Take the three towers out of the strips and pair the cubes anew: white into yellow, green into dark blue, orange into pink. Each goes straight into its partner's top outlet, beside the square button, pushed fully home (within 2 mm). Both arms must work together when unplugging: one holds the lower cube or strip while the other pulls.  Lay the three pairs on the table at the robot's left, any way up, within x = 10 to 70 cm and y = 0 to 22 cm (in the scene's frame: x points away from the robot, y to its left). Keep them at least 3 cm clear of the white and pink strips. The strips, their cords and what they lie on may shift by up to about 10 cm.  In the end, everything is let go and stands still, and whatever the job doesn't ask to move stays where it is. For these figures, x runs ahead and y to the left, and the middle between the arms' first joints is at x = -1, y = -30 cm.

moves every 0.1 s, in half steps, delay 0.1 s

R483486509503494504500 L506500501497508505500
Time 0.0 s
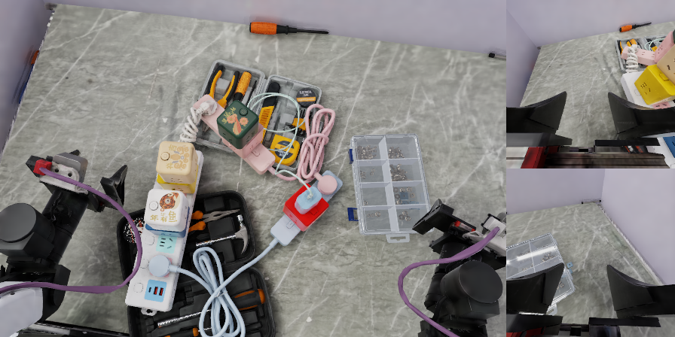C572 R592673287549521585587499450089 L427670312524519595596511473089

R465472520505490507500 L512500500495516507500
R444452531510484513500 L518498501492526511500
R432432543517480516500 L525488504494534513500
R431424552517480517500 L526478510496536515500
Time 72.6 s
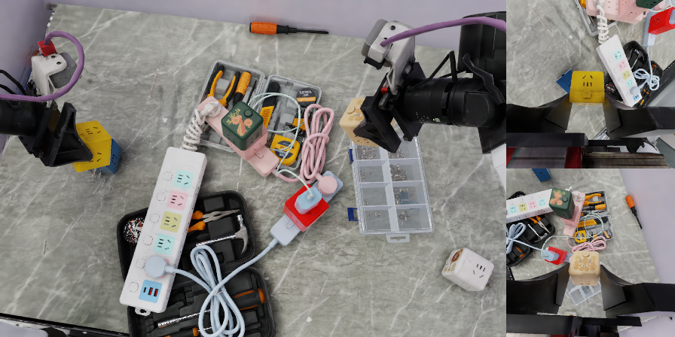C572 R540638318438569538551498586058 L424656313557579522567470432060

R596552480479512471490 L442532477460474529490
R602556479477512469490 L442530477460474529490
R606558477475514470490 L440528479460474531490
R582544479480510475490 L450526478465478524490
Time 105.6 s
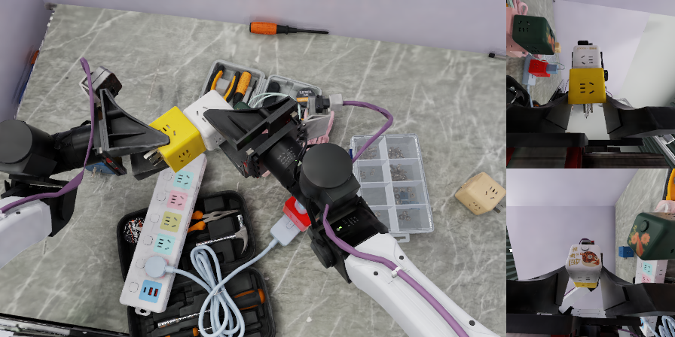C572 R483630312435510575505600492058 L469630303597494525492401508060

R493494495500492502490 L493492493
R493494497500492502490 L495492493
R493496497500492502490 L495492495
R493494497500494502490 L495492495
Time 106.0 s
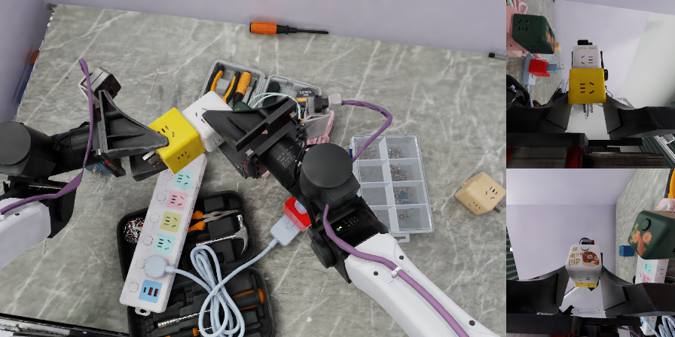C572 R482630312434509574505600492058 L469630302597494525492401508060

R493494497500494502490 L495492495
R493494497500494502490 L495492495
R496494499500494502490 L495492497
R496494501 L498492498
R496496501 L498492500
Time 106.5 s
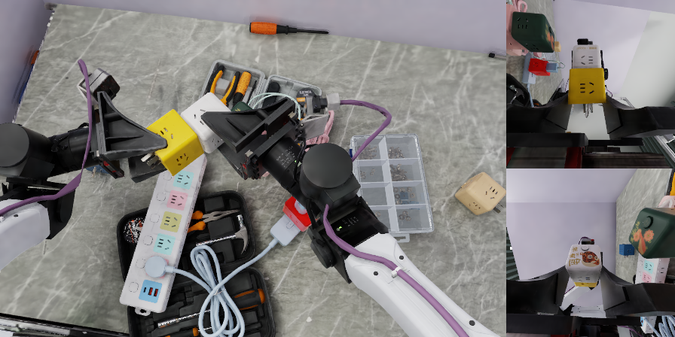C572 R482630311432509573505600492058 L468629301597494525492401507060

R494496499 L498494502
R496498501 L500496502
hold
hold
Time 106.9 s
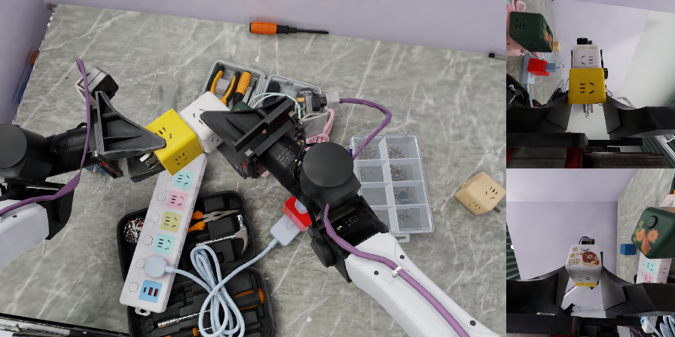C572 R481629311432509572505600493058 L468629301597494525492401507060

R496502501
R498504500
R498504502
R500504502
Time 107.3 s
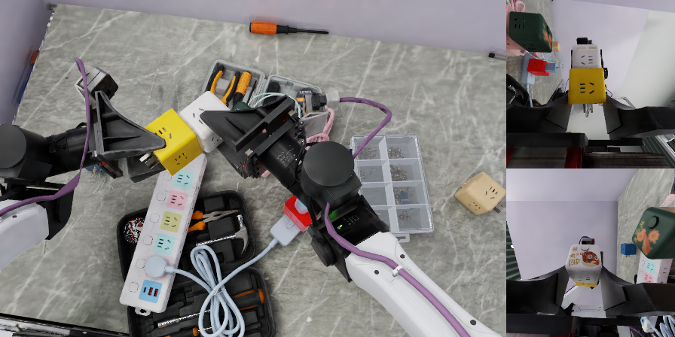C572 R481629311431508572504600493058 L468629301597494525492401506060

hold
hold
R500504502
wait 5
R502502502500502500521
R502502502500502500521
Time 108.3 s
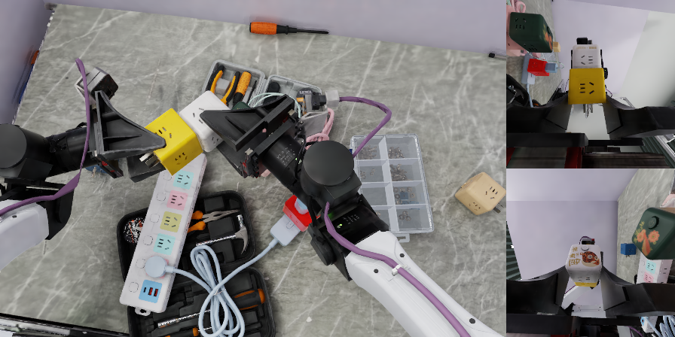C572 R481629311431508572504600493058 L468629301597494525492401507060

R502502502500502500519
R505502503
R505504505
R505504505
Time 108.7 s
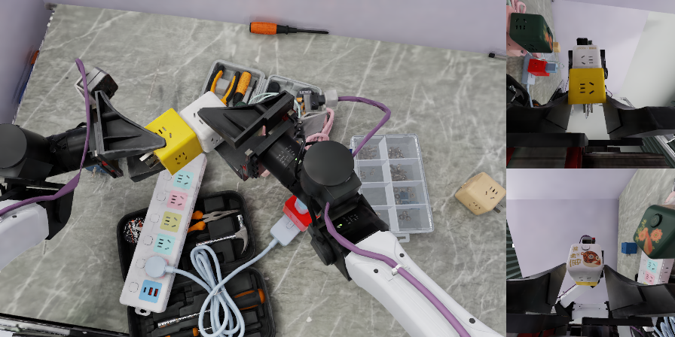C572 R481629311430508571504600493077 L468629301597494525492401507060

R503504504
R520502487
R537502468
R554498445501500494500
R565482425502498489500
R557470440507498491500
R544476456508496485500 L483506507502496502490
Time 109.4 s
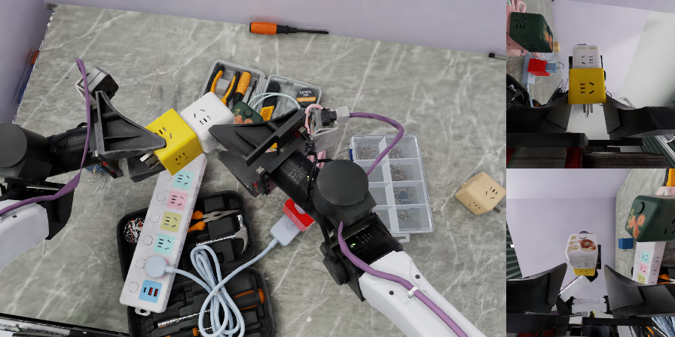C572 R486628304430509571505600492078 L468629301597494525492401507060

R527496469506492477500 L463516512505492505490
R518520475500490465500 L455534534512482512490
R519520477502488461500 L453550550515476518490
R517502481505490467500 L469550544513480516490
